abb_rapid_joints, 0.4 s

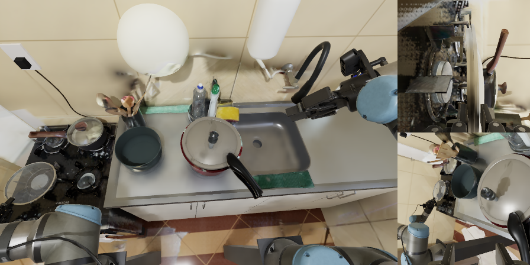R joints -96 -72 -112 -88 140 -16, 361 -282 471, 10 75 -66, 17 -66 -73, 47. L joints 5 -163 -77 -106 33 77, 320 830 -69, 89 -44 -13, 11 -6 99, 17. Camera 88 4 862, 51 -7 -86, -8 -100 3
T_ROB_R: MoveAbsJ [-96.4,-71.7,-112.3,-87.6,139.5,-15.9], vmax, fine, tool0;
T_ROB_R: g_MoveTo 47.4;
T_ROB_L: MoveAbsJ [4.8,-162.8,-76.5,-105.5,33.0,76.9], vmax, fine, tool0;
T_ROB_L: g_MoveTo 17.0;

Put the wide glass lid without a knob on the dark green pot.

T_ROB_R: g_MoveTo 47.8;
T_ROB_L: MoveAbsJ [5.1,-166.8,-70.2,-121.1,32.0,88.2], vmax, fine, tool0;
T_ROB_L: g_MoveTo 0.4;
